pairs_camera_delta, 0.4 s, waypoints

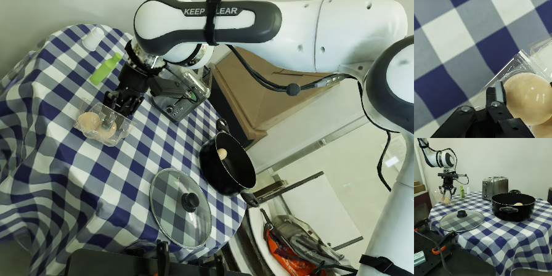R -239 -31 652, -51 82 26, -28 14 -95, 42. Camera 508, 73 -51 -45

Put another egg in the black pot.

position x=+49 y=-39 z=-5 rotation rx=+0.2 ry=+0.1 rz=+0.2 grip=-12
